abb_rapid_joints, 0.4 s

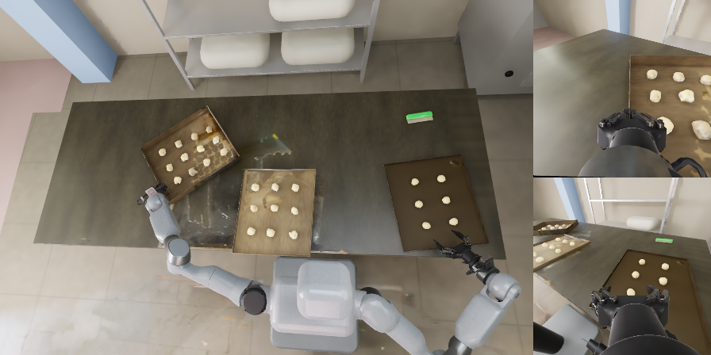R joints 55 -42 -66 96 38 -26 -79, 299 -561 155, 70 41 -59, 50 -86 -1, 89. L joints 136 22 -66 -39 -125 24 1, 567 848 48, 59 42 -69, 60 -80 3, 4. Camera 5 -21 1725, 33 15 -93, 5 -99 -14
T_ROB_R: MoveAbsJ [54.5,-41.6,-66.3,95.6,37.7,-26.3,-78.8], vmax, fine, tool0;
T_ROB_R: g_MoveTo 89.4;
T_ROB_L: MoveAbsJ [136.3,22.4,-66.4,-39.3,-125.3,23.8,0.7], vmax, fine, tool0;
T_ROB_L: g_MoveTo 3.6;

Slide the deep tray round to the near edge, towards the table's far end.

T_ROB_L: MoveAbsJ [134.3,18.2,-65.1,-38.8,-123.6,24.4,-0.5], vmax, fine, tool0;
T_ROB_L: g_MoveTo 0.0;
